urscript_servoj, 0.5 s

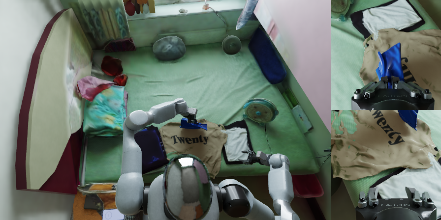R joints -90 41 57 82 -1 8 -68, 293 -496 155, 36 40 -85, 86 -50 13, 62. L joints -29 -87 88 -58 -50 11 41, 536 -178 250, -2 -48 -88, -92 34 -17, 10. Camera -23 49 1462, 49 1 -87, -2 -100 -2
servoj([-1.5760, 0.7096, 0.9885, 1.4272, -0.0240, 0.1311, -1.1884]) # right
rq_move(98) # right
servoj([-0.4985, -1.5257, 1.5431, -1.0201, -0.8700, 0.1856, 0.7239]) # left
rq_move(230) # left

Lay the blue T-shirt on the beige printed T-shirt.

servoj([-1.5093, 0.5905, 0.8466, 1.3664, -0.0639, 0.1933, -1.1898]) # right
rq_move(133) # right
servoj([-0.3982, -1.4655, 1.4952, -1.1680, -0.7730, 0.2704, 0.6090]) # left
rq_move(255) # left
